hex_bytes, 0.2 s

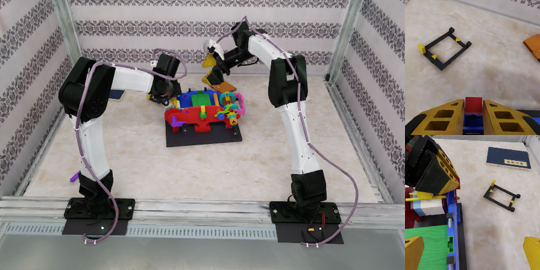R 10 634 1004, -85 52 3, 1 -3 100, 88. L -123 689 969, 4 63 78, 97 -20 11, 13. Camera 820, 0 69 73, 100 0 0

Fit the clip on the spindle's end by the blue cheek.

8008008008008008000EB7E68067F97F27F6809FFF
